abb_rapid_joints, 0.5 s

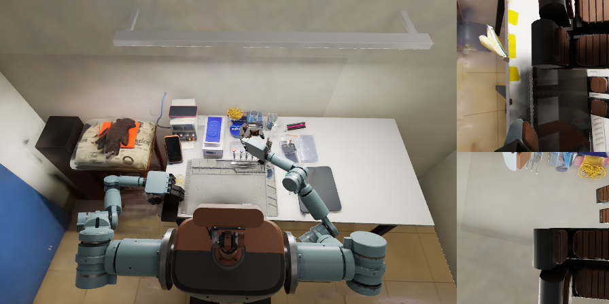R joints 133 -100 55 78 39 -37 62, 593 -129 240, 85 -52 1, -50 -82 -27, 100, tips -76 -56 119, -102 -167 115, -80 -183 111, -14 -81 61, 5 -92 52. L joints -117 -64 -92 30 -98 -111 -53, 361 299 15, -3 1 -100, 35 -93 -2, 71, tips -68 68 110, -89 155 115, -65 165 113, -12 82 61, 8 92 53. Camera -177 -11 1271, 54 2 -84, 3 -100 -1
T_ROB_R: MoveAbsJ [132.9,-100.2,55.1,77.9,38.8,-37.4,62.1], vmax, fine, tool0;
T_ROB_R: g_MoveTo 99.9;
T_ROB_R: Set_thumb [-76.4,-56.1,119.2];
T_ROB_R: Set_index [-102.4,-167.0,115.5];
T_ROB_R: Set_middle [-80.4,-183.3,110.7];
T_ROB_R: Set_ring [-14.1,-81.4,61.2];
T_ROB_R: Set_little [5.4,-91.7,52.4];
T_ROB_L: MoveAbsJ [-116.9,-64.0,-91.9,30.1,-97.7,-110.8,-53.5], vmax, fine, tool0;
T_ROB_L: g_MoveTo 71.3;
T_ROB_L: Set_thumb [-68.4,68.4,110.0];
T_ROB_L: Set_index [-89.4,155.0,115.3];
T_ROB_L: Set_middle [-64.9,165.2,113.1];
T_ROB_L: Set_ring [-12.0,82.1,61.0];
T_ROB_L: Set_little [8.3,91.6,52.8];

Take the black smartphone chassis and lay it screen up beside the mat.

T_ROB_R: g_MoveTo 102.6;
T_ROB_R: Set_thumb [-76.2,-56.1,119.2];
T_ROB_R: Set_index [-102.4,-166.9,115.5];
T_ROB_R: Set_middle [-80.0,-182.7,111.0];
T_ROB_R: Set_ring [-14.1,-81.5,61.6];
T_ROB_R: Set_little [5.4,-91.8,52.8];
T_ROB_L: MoveAbsJ [-117.0,-64.0,-91.8,29.6,-97.6,-110.8,-53.2], vmax, fine, tool0;
T_ROB_L: g_MoveTo 94.0;
T_ROB_L: Set_thumb [-75.5,63.2,114.5];
T_ROB_L: Set_index [-91.3,159.2,114.8];
T_ROB_L: Set_middle [-70.5,178.0,110.6];
T_ROB_L: Set_little [8.3,91.7,52.9];
